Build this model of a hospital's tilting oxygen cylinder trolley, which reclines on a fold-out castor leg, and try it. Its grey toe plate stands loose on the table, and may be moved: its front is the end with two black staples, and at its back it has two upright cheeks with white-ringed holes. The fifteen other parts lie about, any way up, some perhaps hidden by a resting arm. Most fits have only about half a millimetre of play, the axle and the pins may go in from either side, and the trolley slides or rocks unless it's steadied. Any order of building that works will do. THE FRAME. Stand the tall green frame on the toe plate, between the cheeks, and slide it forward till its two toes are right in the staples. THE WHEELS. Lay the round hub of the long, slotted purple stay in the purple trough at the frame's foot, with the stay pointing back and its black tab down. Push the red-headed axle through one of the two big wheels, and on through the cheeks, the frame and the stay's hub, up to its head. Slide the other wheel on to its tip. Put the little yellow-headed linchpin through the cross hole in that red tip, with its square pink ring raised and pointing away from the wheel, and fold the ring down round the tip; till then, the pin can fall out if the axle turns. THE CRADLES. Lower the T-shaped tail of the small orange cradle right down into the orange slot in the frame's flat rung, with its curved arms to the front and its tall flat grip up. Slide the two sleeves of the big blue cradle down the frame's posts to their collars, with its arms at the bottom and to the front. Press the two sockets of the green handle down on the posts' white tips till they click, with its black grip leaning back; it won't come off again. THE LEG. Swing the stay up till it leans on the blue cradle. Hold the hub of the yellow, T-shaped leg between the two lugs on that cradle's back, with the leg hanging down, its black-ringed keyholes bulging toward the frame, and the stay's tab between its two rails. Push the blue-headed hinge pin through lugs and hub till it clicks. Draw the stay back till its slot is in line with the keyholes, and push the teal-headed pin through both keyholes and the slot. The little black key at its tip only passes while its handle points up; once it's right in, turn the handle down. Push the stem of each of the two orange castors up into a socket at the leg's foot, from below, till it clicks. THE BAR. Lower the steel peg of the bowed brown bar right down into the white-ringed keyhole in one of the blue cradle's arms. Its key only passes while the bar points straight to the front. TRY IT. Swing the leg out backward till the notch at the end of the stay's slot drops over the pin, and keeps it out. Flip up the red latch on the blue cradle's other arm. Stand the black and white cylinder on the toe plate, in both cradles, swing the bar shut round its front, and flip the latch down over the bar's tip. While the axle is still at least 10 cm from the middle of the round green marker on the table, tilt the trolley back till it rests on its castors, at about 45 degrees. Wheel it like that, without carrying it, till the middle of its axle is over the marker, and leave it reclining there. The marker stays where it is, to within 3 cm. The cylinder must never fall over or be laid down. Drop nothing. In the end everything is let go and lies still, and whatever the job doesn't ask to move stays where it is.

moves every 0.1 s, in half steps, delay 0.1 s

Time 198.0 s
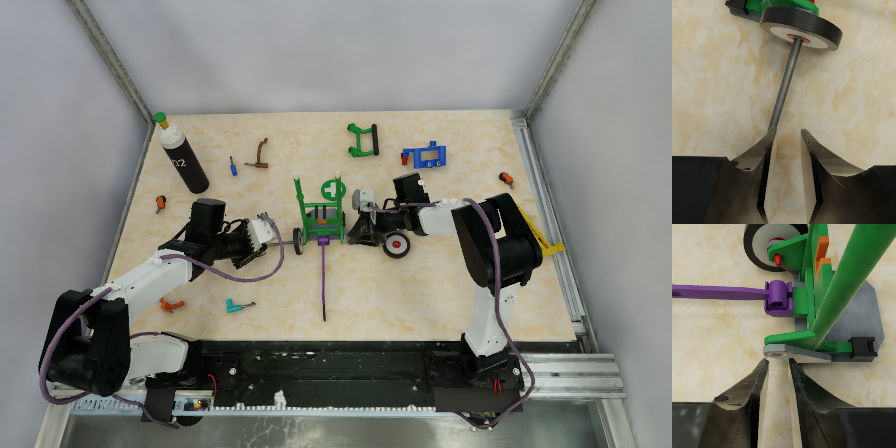C561 R496726369407536497497501600015 L446723362562566542542517411020

L472500485464448486500
L474498487466448486500
L474498487466448484500
L473498489468446485500
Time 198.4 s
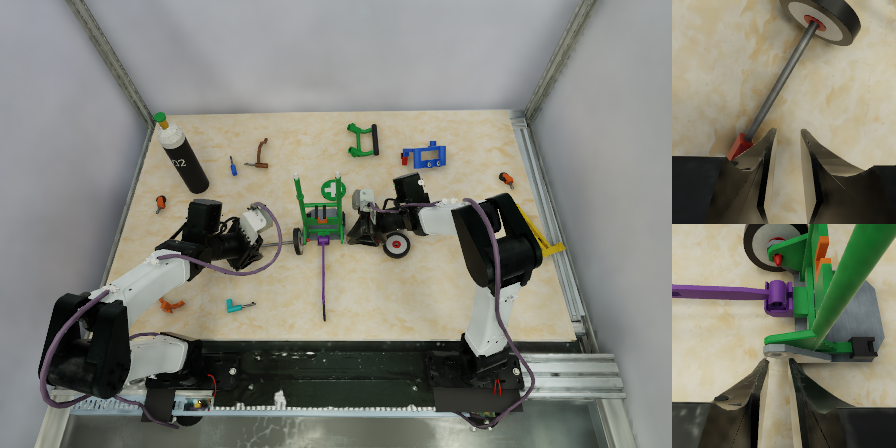C561 R496726369407536497497501600015 L444724360558569544559501420020

L473498489468446485500
L475496490468446485500
L475498490468446485500
L475496490470446483500
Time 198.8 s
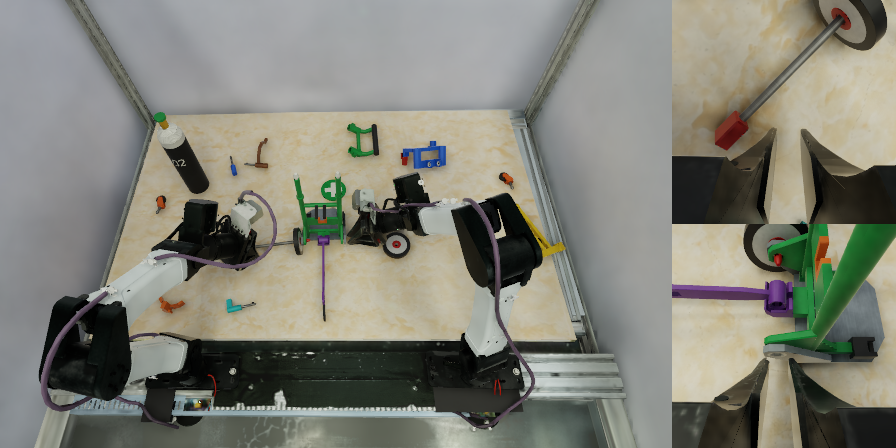C561 R496726369407536497497501600015 L441725359552572546578483439020

L477494492472446483500
L477492492472444483500
L477494492472444483500
L477496492472444483500
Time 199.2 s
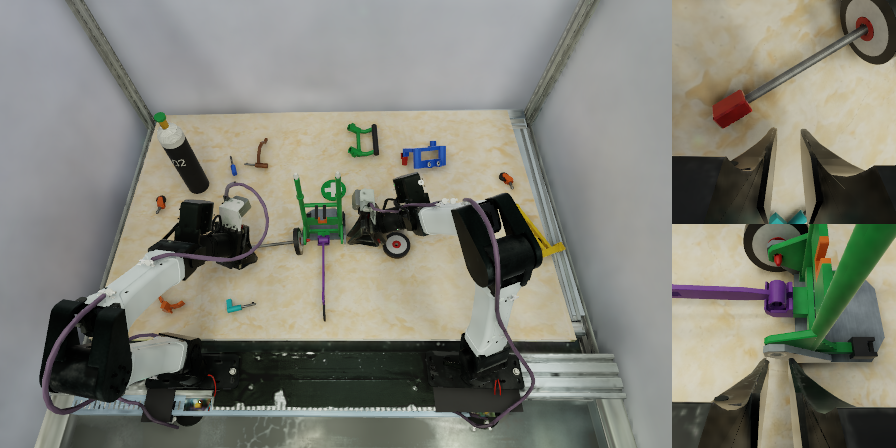C561 R496726369407536497497501600015 L439725358547574548587471460020

L477494494472444483500
L477494494474444484500
L479492494474444484500
L478490496476444484500
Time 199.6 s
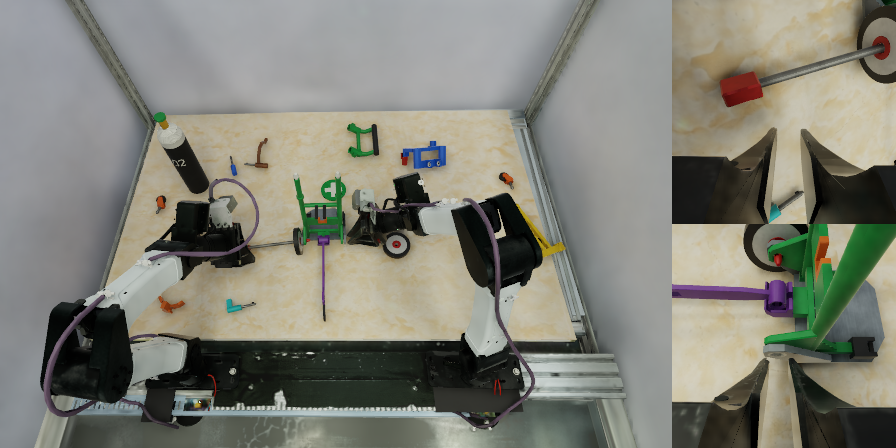C561 R496726369407536497497501600015 L437725357542576549590460486020

L478490498477444482500
L476490500479442482500
L476490500479442482500
L478490500481442483500
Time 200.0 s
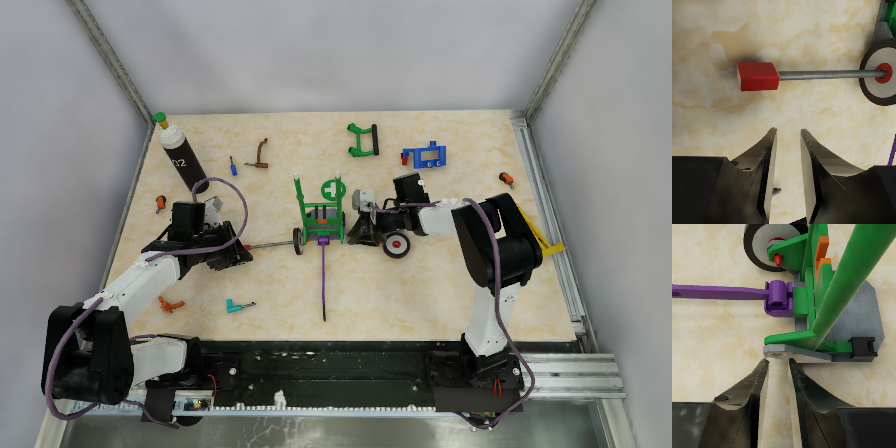C561 R496726369407536497497501600015 L435725357536578550586452514020

L476492500481442483500
L475492502481442483500
L474494500478442484500
L474494500479442482500
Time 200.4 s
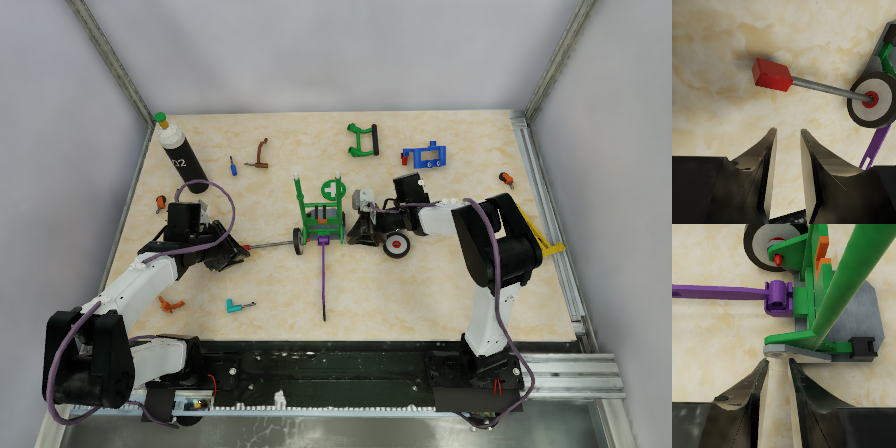C561 R496726369407536497497501600015 L433724358531580552575446539020

L472494499481442483500
L471492503483440483500
L471490503485440483500
L469492503485440483500
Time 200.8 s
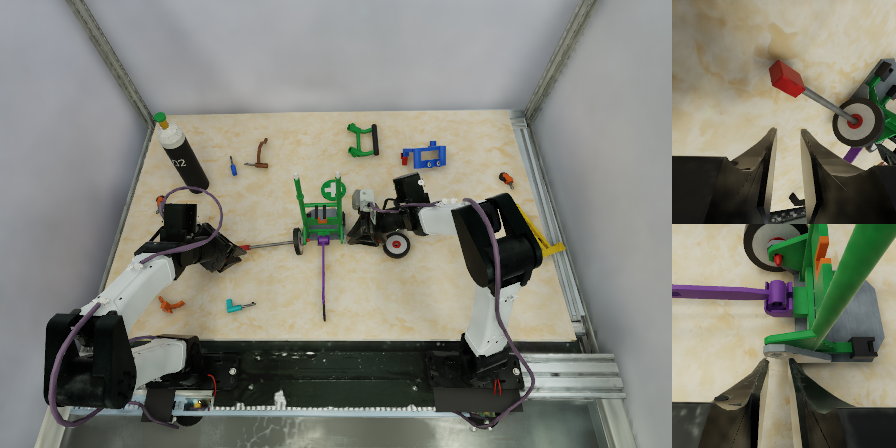C561 R496726369407536497497501600015 L431723359524582552554444563020

L467494503485440483500
L467498503482440485500
L467500503482440485500
L471504505485440483500
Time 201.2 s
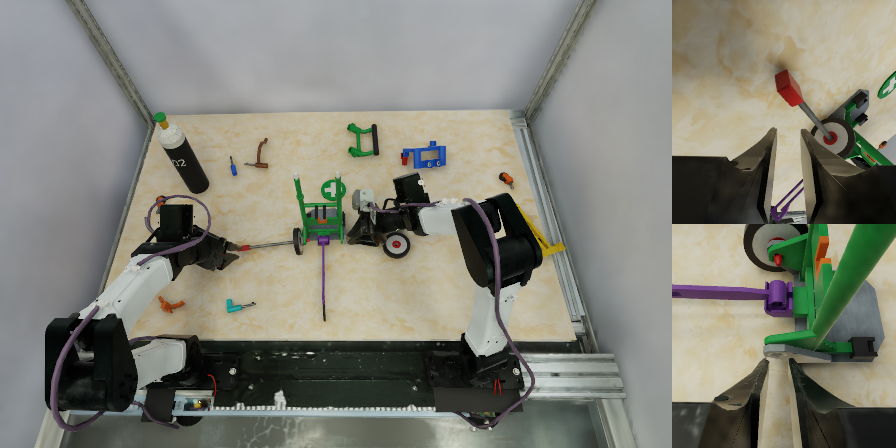C561 R496726369407536497497501600015 L428723360519584551530445578020

L470508511487440484500
L474508508489454490500
L479514507491464494500
L483518507492472497500
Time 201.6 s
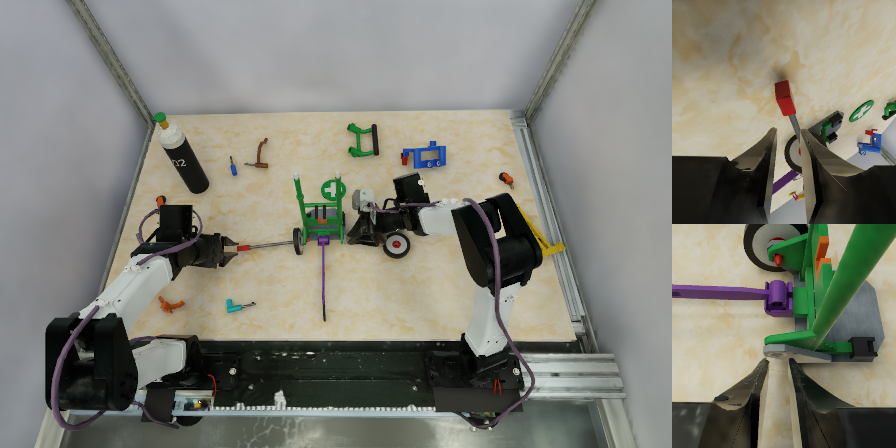C561 R496726369407536497497501600015 L427723362515585551510447584020

L487520508494476497500
L490522509494476497500
L490522509496478499500
L491520503496484501500
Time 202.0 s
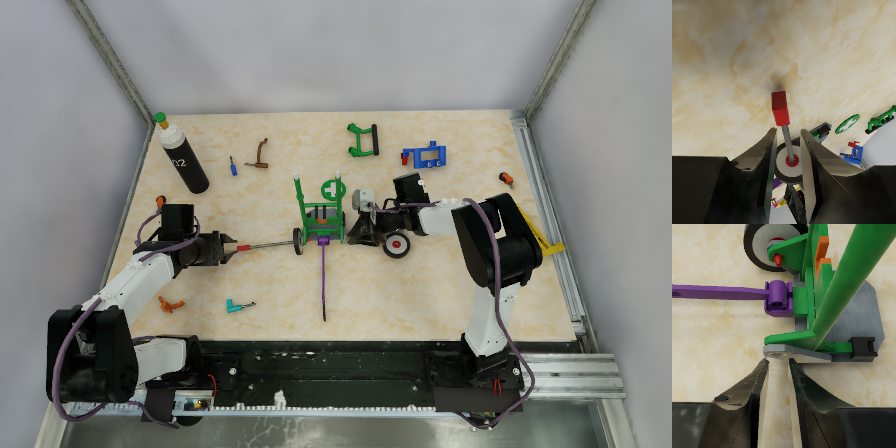C561 R496726369407536497497501600015 L426724364512585551498449586020

L492518497495490503500
L491516492497494504500
L491516490497496506500
L492516488495498505500
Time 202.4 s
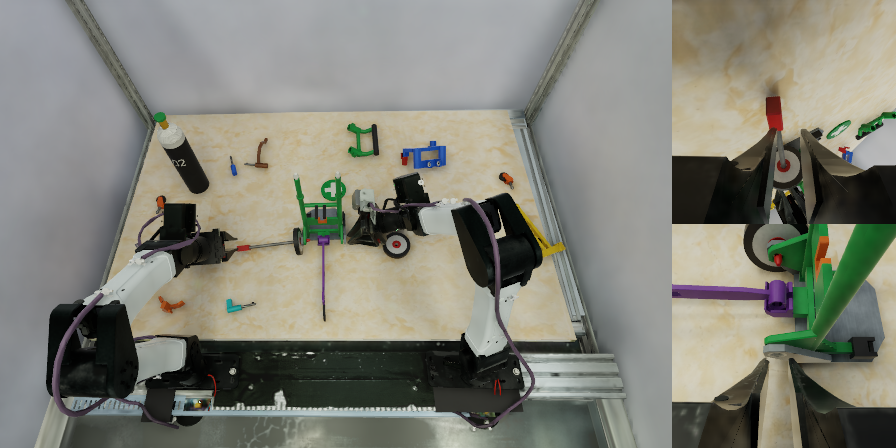C561 R496726369407536497497501600015 L425724366511585551493449586020

L492516487495498505500
L494516485495498505500
L496516487495498503500
L498510489
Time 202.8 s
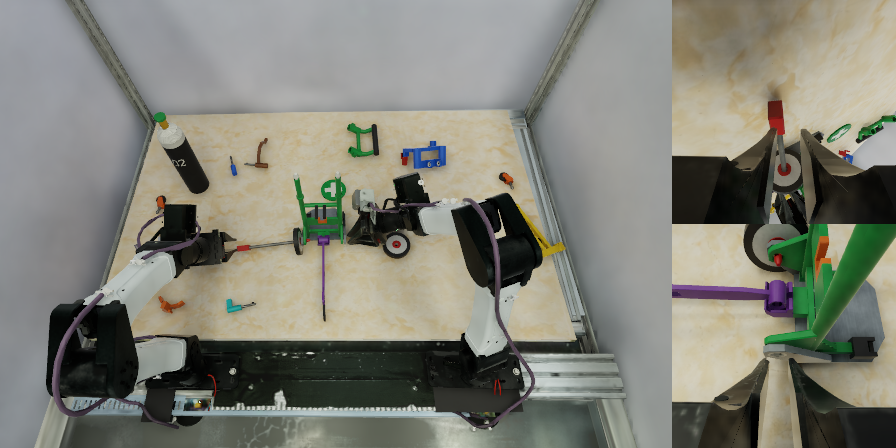C561 R496726369407536497497501600015 L425726365509586551493450586020

L499502496
hold
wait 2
L506512503500496500500
L511520508500492500500
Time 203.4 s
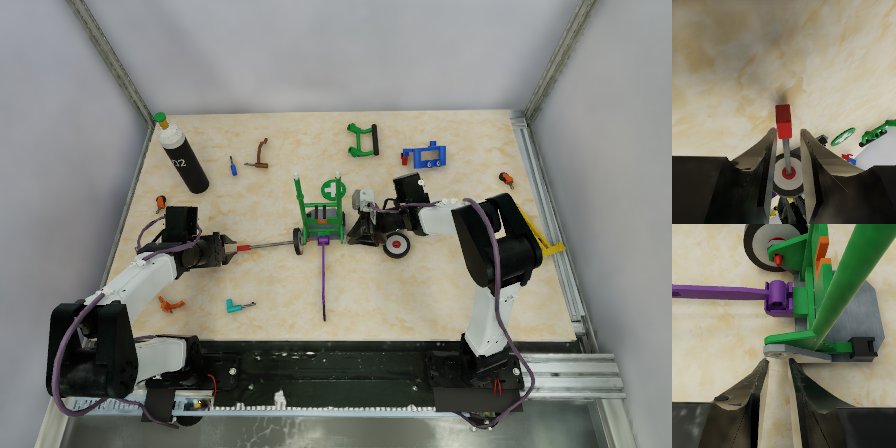C561 R496726369407536497497501600015 L424727364508586550493451587020

L512528510502490500500
L512526516502490498500
L507520519504492499500
L506512523504494499500
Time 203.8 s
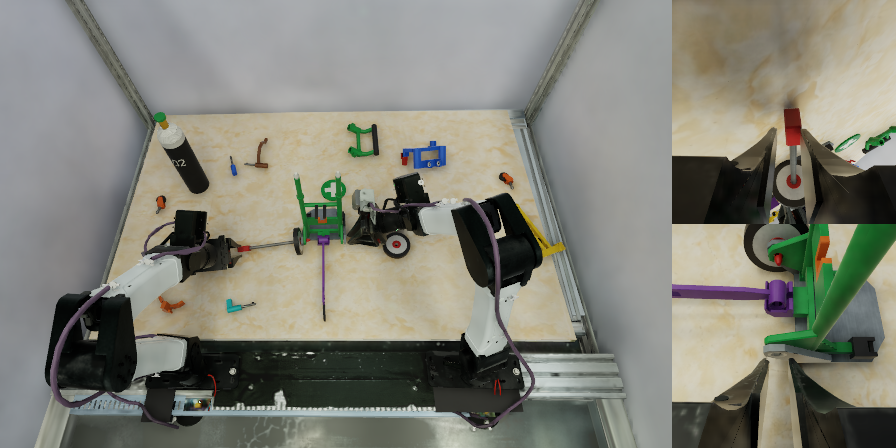C561 R496726369407536497497501600015 L427731364506587549490452587020

L505508521
L505510517
L505510517
L508512515
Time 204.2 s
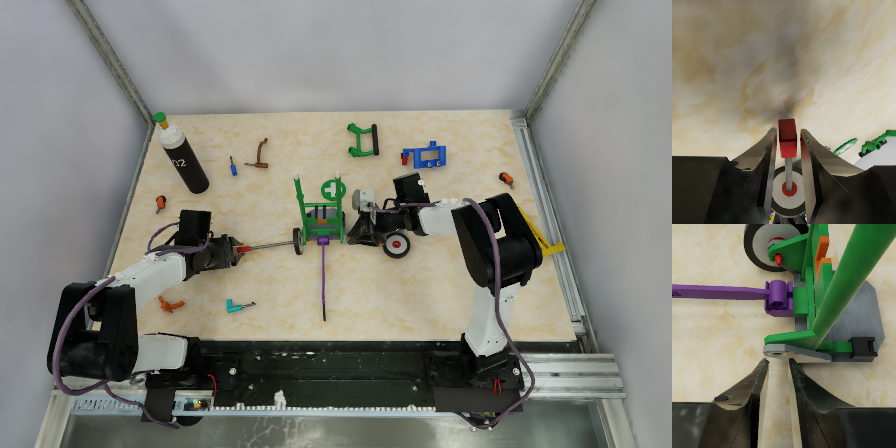C561 R496726369407536497497501600015 L428733366506587550489451587020

L506510511
L503504509
L501502508
L499502506
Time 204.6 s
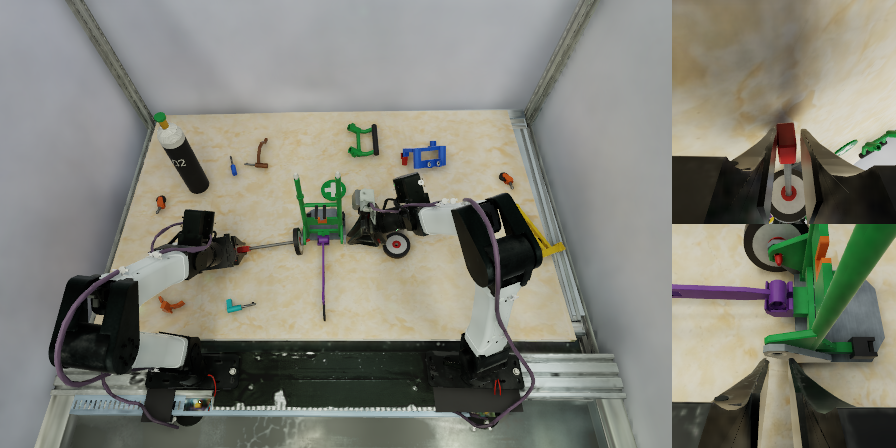C561 R496726369407536497497501600015 L428734367506586550489451586020

L499502506
L499502504
L499502504
hold
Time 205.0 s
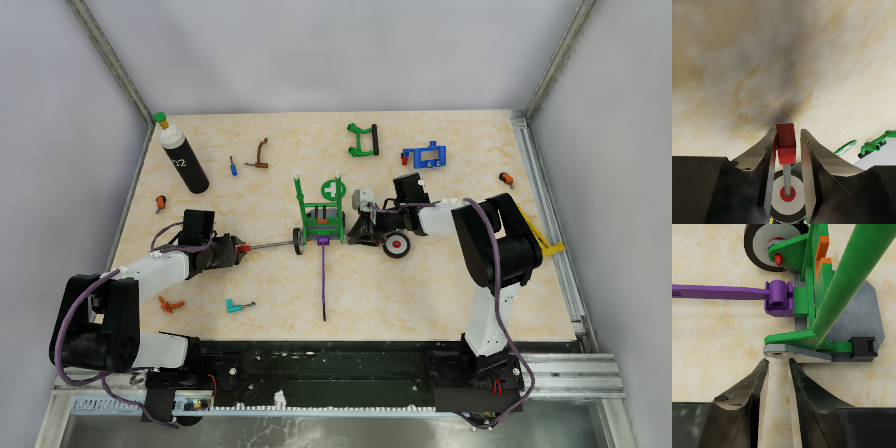C561 R496726369407536497497501600015 L428734367506586550489451586020

hold
hold
hold
hold
L500500500500500500480
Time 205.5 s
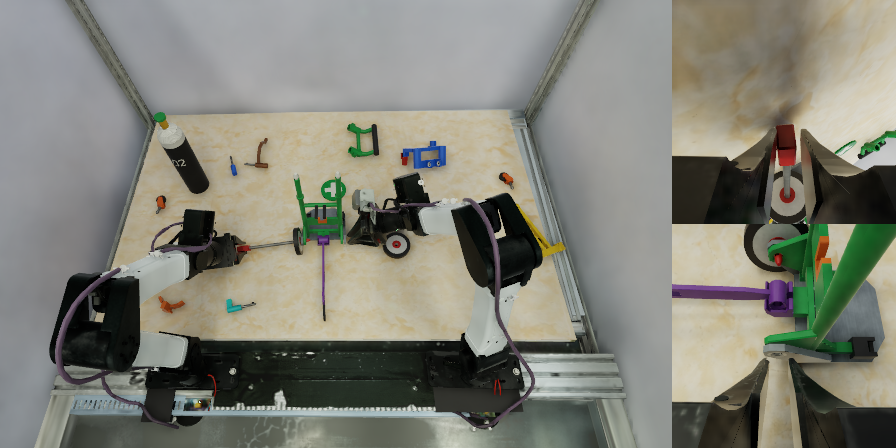C561 R496726369407536497497501600015 L428734367506586550489450586020

L502500500500500500480
L502500500500500500487
L502500500500500500487
L502500500500500500487
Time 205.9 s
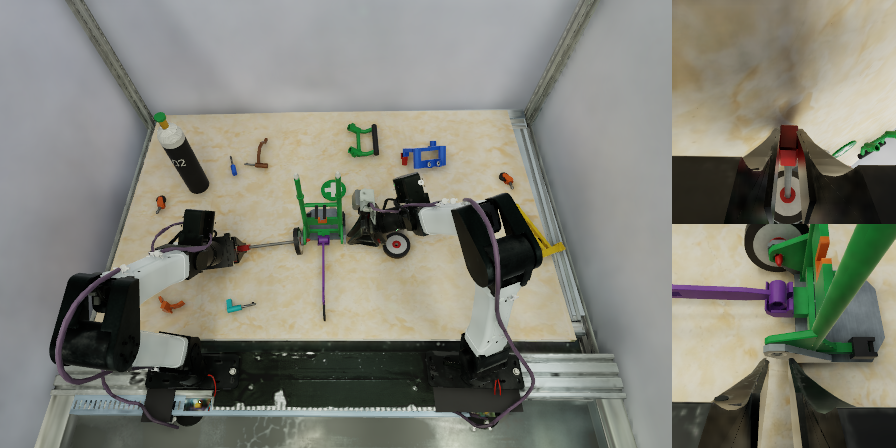C561 R496726369407536497497501600015 L428734367506586550489450586014

hold
L500500500492500501490
L500498498482502501490
L498496498473502502490
L499492496467504503490
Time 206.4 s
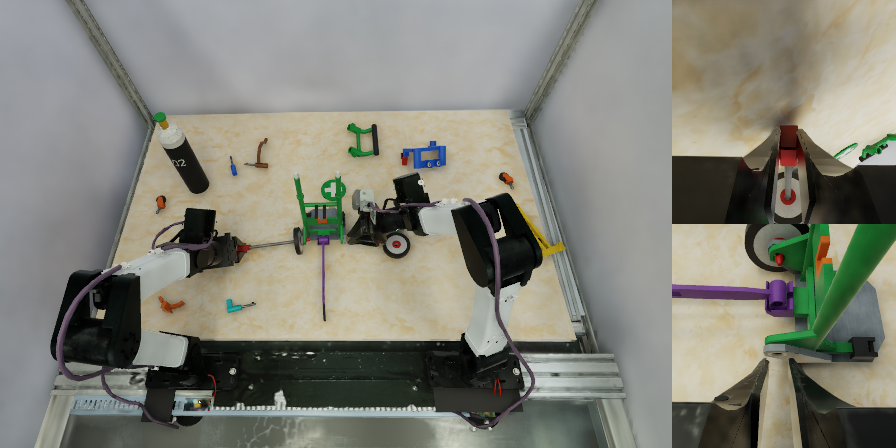C561 R496726369407536497497501600015 L428734368505588547489453588014

L499490492465504502490
L502490488465506502490
L501490484463506502490
L501490484464506500490
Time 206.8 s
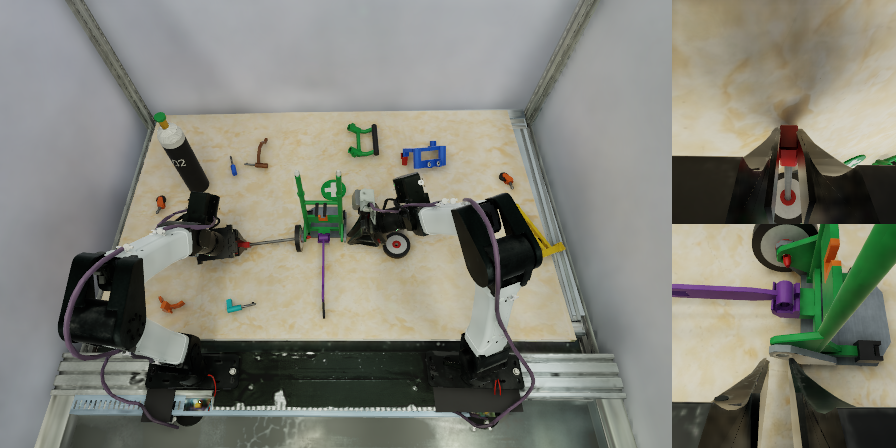C561 R496726369407536497497501600015 L429734369504594533490468594014

L501490482462508500490
L501490480462506500490
L499490480462506500490
L498490477462506500490
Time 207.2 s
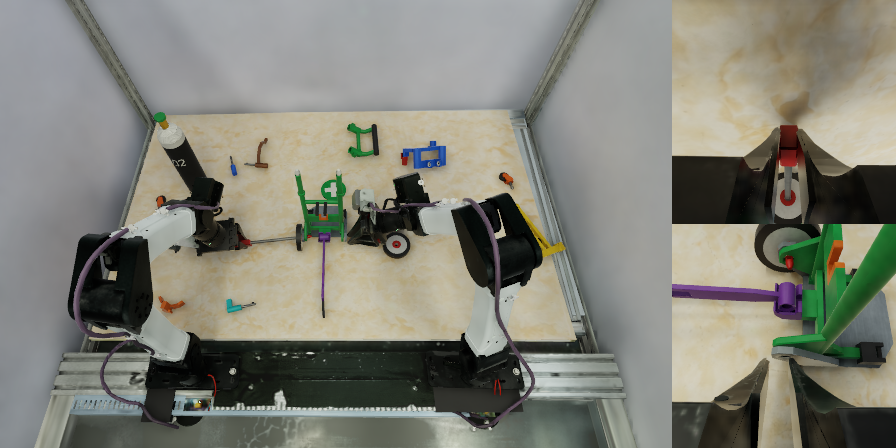C561 R496726369407536497497501600015 L429733369503598520492480598014

L498488477460506499490
L496488477460506499490
L496488475459504501490
L494486475459504501490
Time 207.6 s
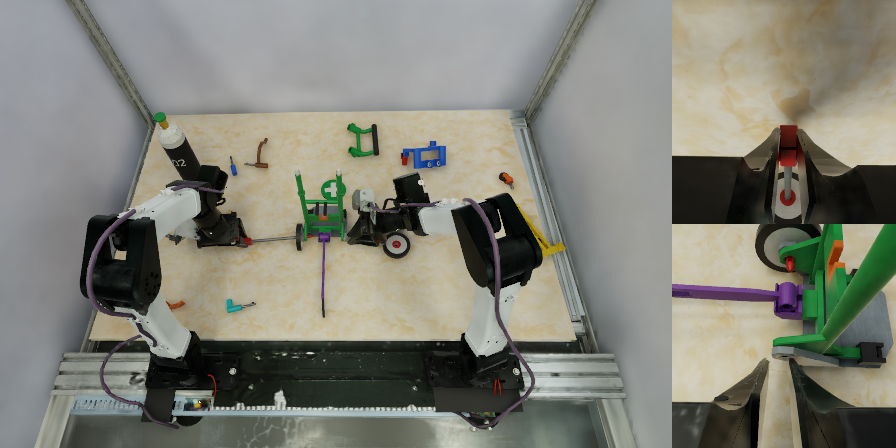C561 R496726369407536497497501600015 L429732370502600505495495600014

L494486475459502501490
L494484475459502501490
L496484475459502501490
L496484475459502501490
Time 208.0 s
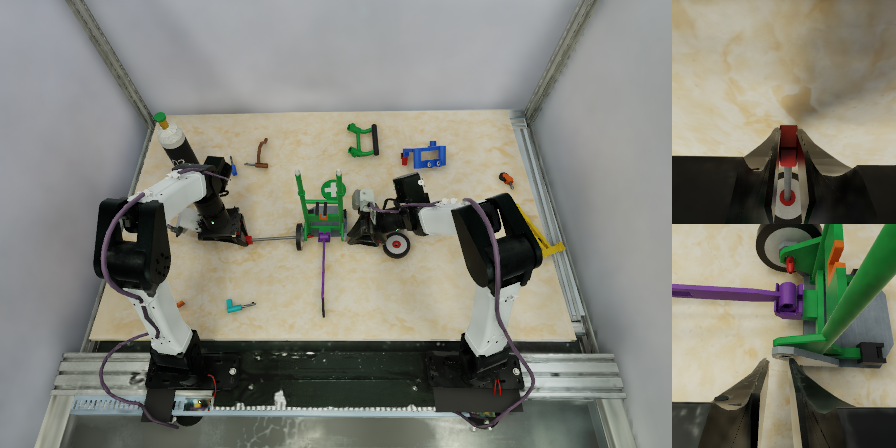C561 R496726369407536497497501600015 L430732370501599488497512599014

L502484476467502501490
L508486475478500500490
L512486476486498500490
L516486478488498500490
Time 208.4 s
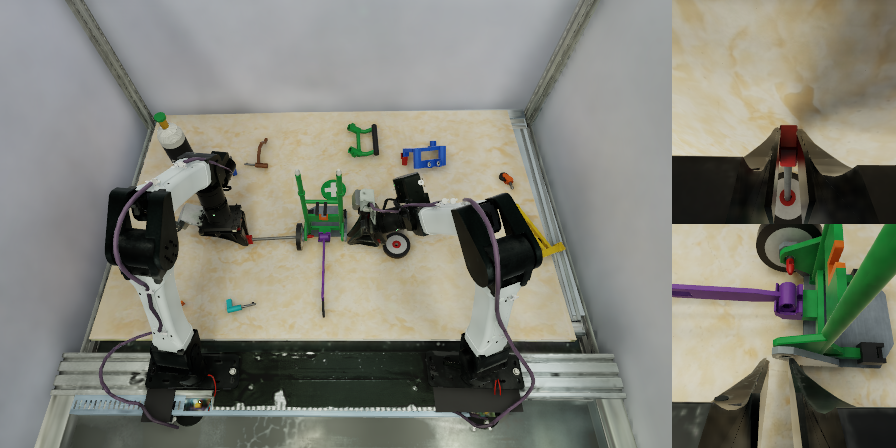C561 R496726369407536497497501600015 L430732370500598480498520598014

L514486478488498498490
L510486479488498498490
L504486478488498498490
L504486478488498498490
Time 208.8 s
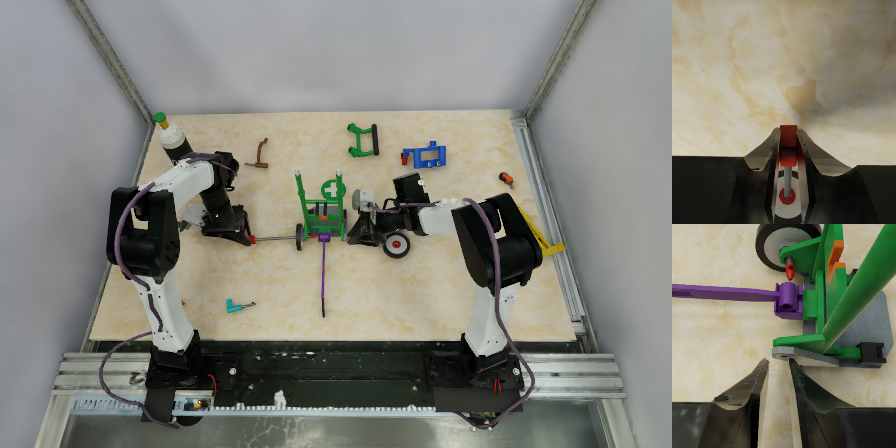C561 R496726369407536497497501600015 L432732370500598480497520598014

L502486478488498498490
L501486480488498498490
L501486480488500498490
L501488482490500498490
L503490484492502499490
L502492486494502499490
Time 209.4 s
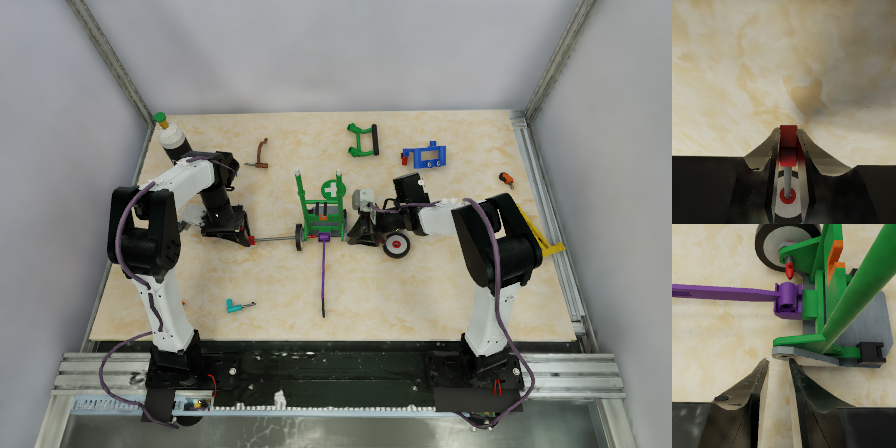C561 R496726369407536497497501600015 L431731368500597476496524597014

L503492492
L504494499
L506496503
L506498503
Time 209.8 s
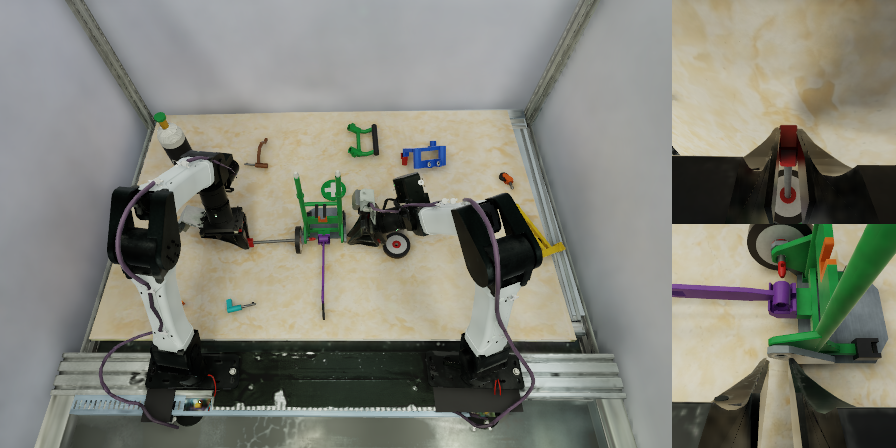C561 R496726369407536497497501600015 L431730367499597474496526596014

L506498503
L506500503
L506500503
L504500503
L504500503
L503500505
L503500505
L503500505
L504500503
L502500502
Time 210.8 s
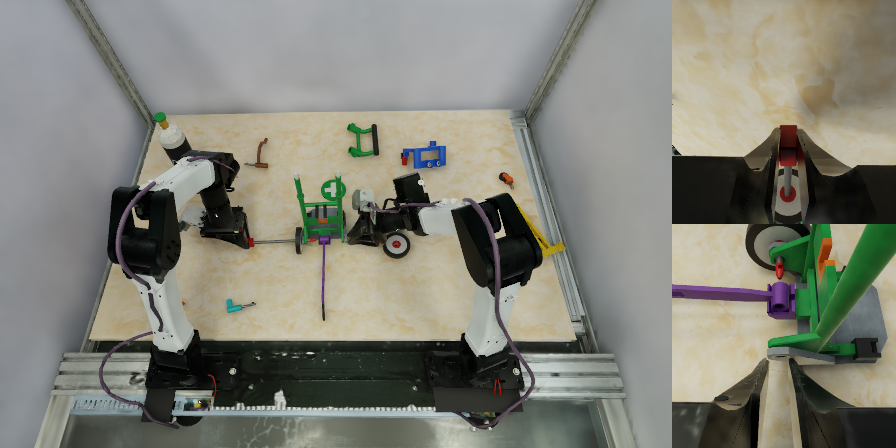C561 R496726369407536497497501600015 L431730367499597474497526597014

L508498501503498496490
L514498500
L518498499505496497490
L518498499505496497490
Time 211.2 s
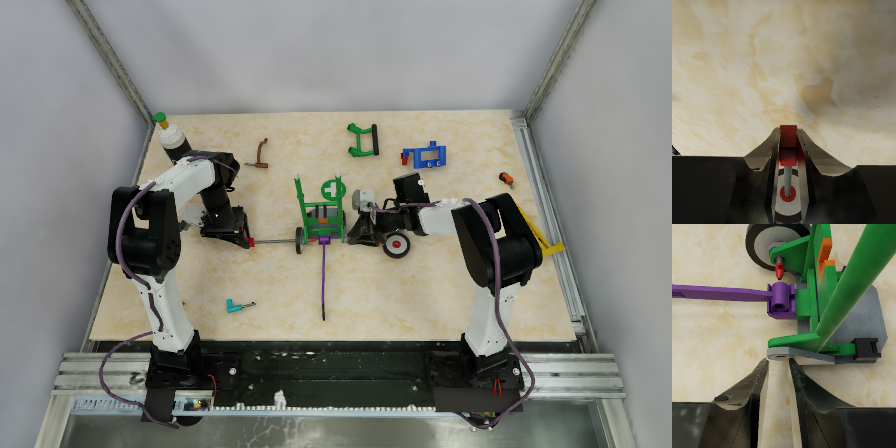C561 R496726369407536497497501600015 L432730367499597475498525597014

L515496496502496498490
L507496495502494498490
L503496494500494500490
L503496494500494500490
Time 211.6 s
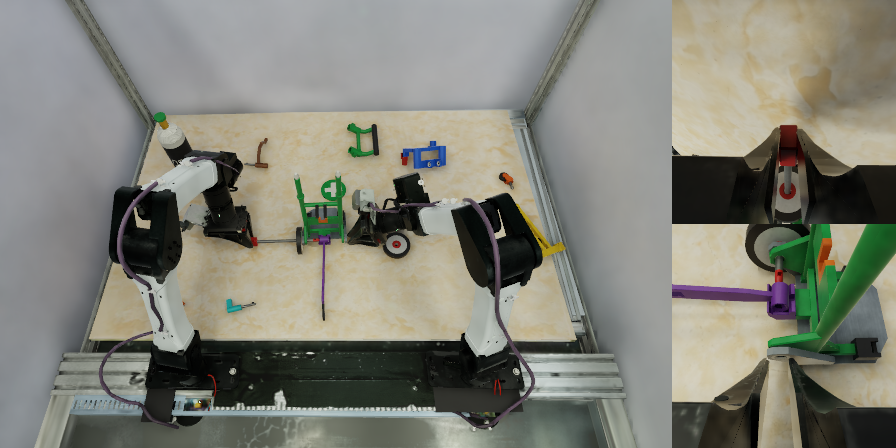C561 R496726369407536497497501600015 L434730367500597476499524597014

L503496494500494500490
L503496494500494500490
L501496494
L501496496
L498496500
hold
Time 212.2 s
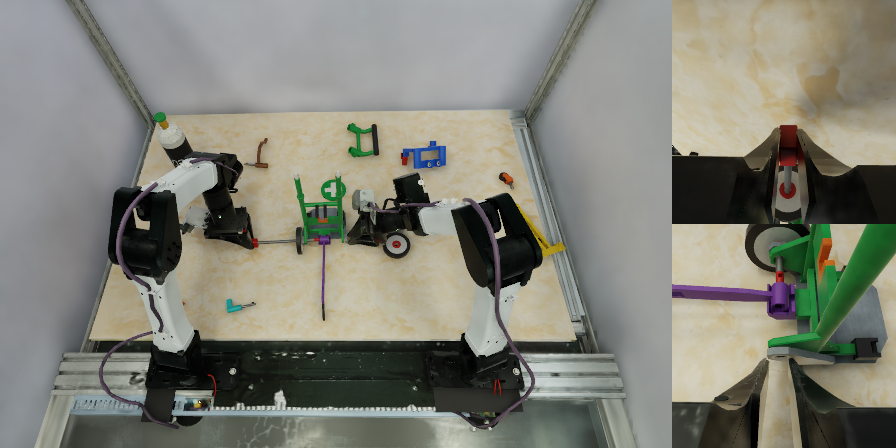C561 R496726369407536497497501600015 L434730367501597475496525597014

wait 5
L512498502
L522498502
L534498502
L540498503
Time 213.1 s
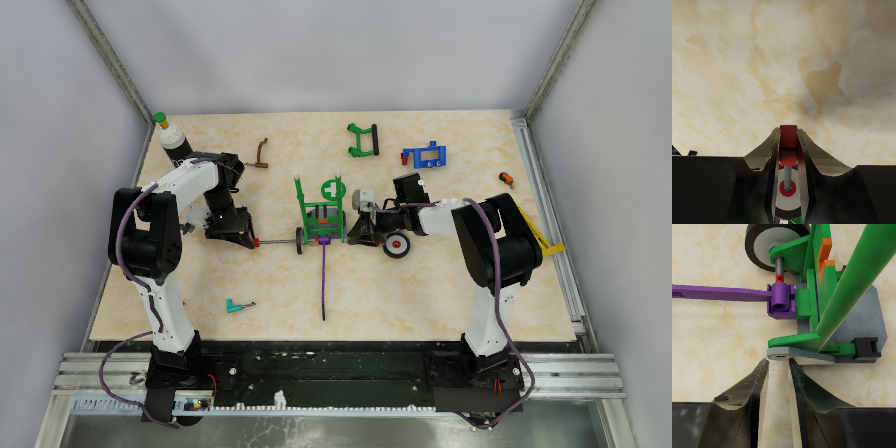C561 R496726369407536497497501600015 L436730366501597476496524597014

L538498504
L533498508
L529498509
L521500510
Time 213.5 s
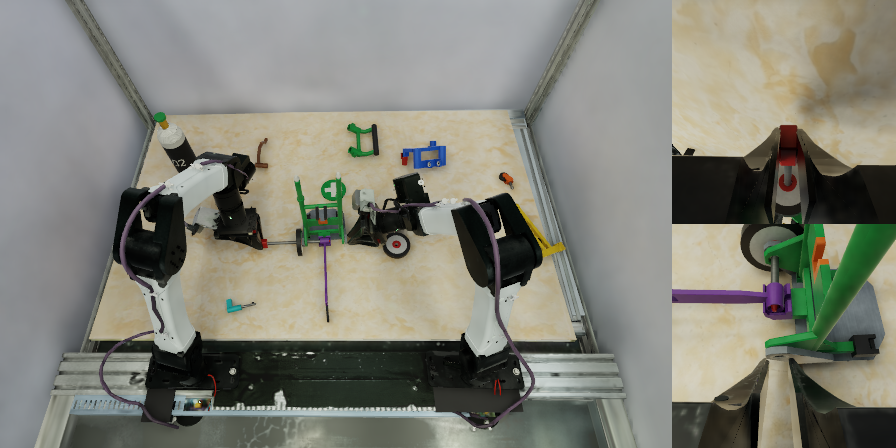C561 R496726369407536497497501600015 L441729366501597477496523597014

L521500510
L521502510
L523502508
L525504508
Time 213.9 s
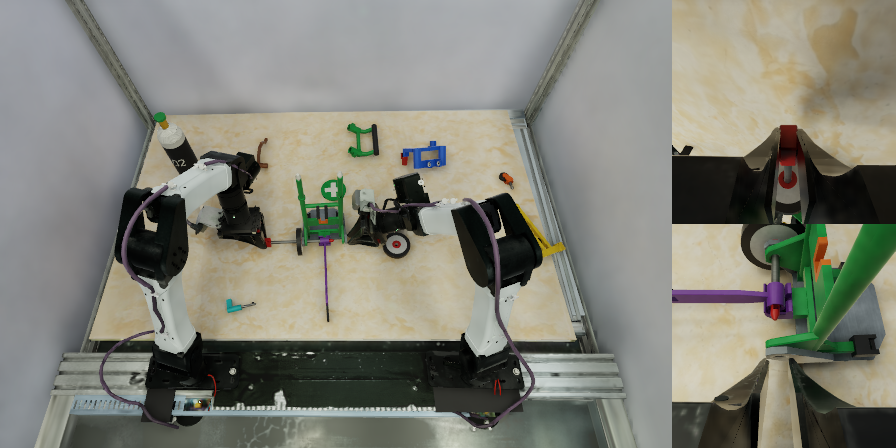C561 R496726369407536497497501600015 L443729366501597478497522597014

L519506505
L513506506
L510508504494498499490
L507508505494498499490
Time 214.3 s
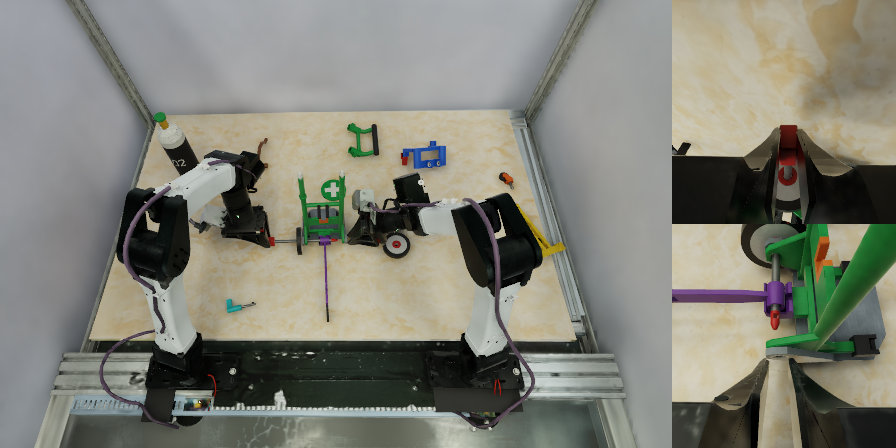C561 R496726369407536497497501600015 L445728367501598478497522598014

L507510505494498499490
L507508505
L507510505
L506508503
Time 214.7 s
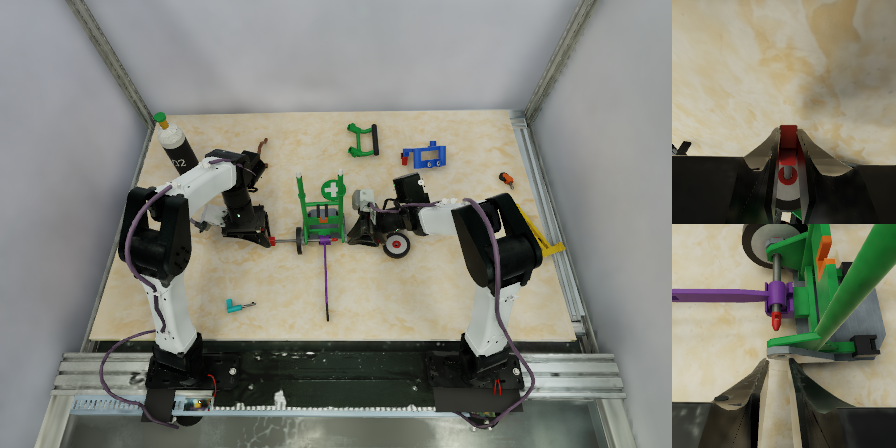C561 R496726369407536497497501600015 L445729367501597477497523597014

L502506500
hold
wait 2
L506500499502498500490
L512498498502496498490
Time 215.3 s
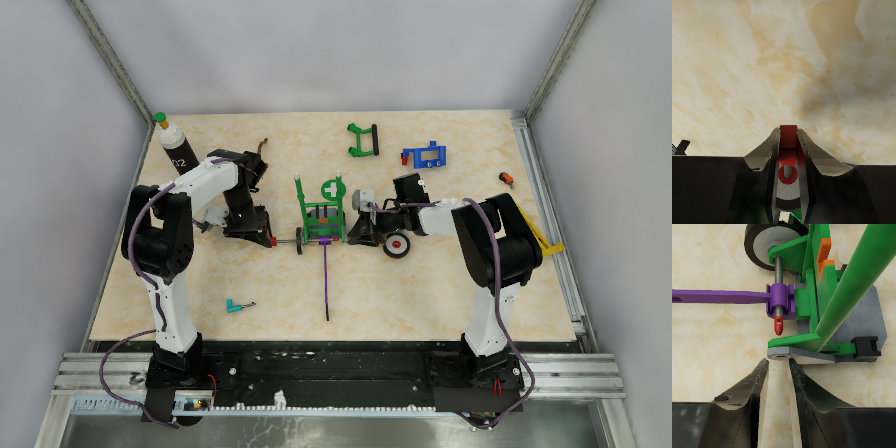C561 R496726369407536497497501600015 L446729367501597476496524597014

L519498497
L521498497
L522498500
L524498502
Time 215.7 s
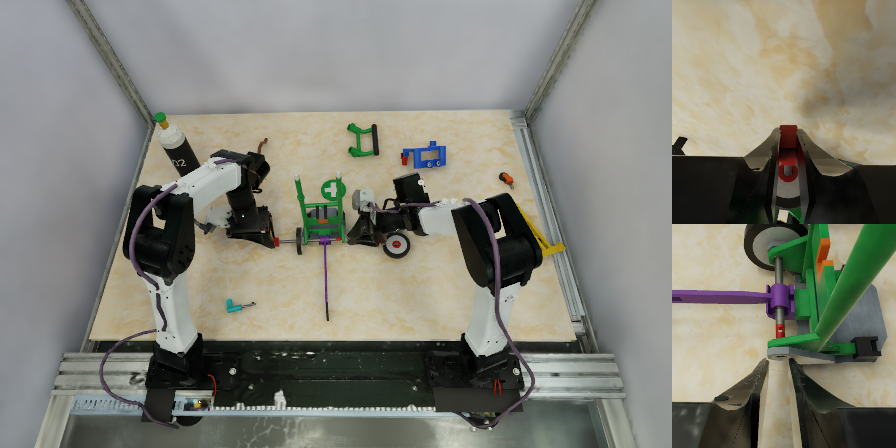C561 R496726369407536497497501600015 L448729367502597476494525597014

L520498503
L520498503
L520500503
L516502503
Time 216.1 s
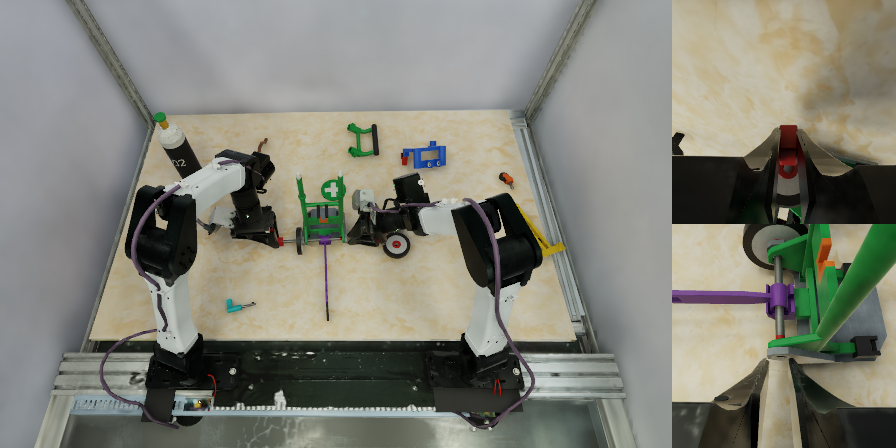C561 R496726369407536497497501600015 L450729366502597476494524597014

L512500504
L508500503
L504500503
L504500503
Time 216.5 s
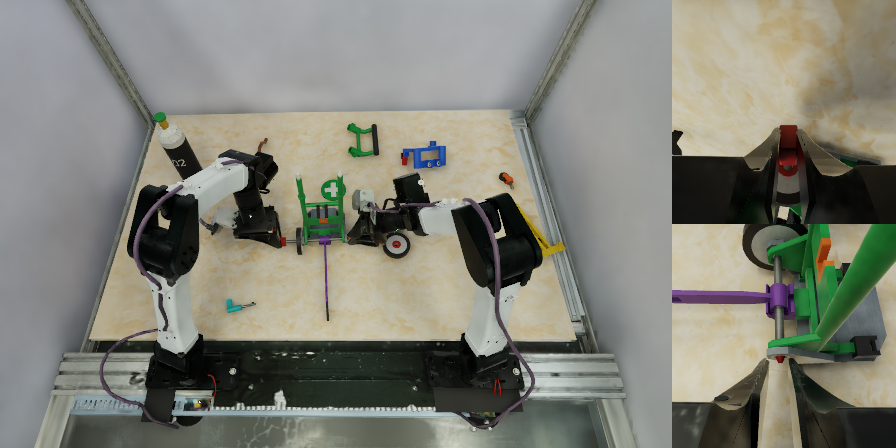C561 R496726369407536497497501600015 L452729367502597476494524597014

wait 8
L510500502500500502490
L518500501
L524500500
L523500498
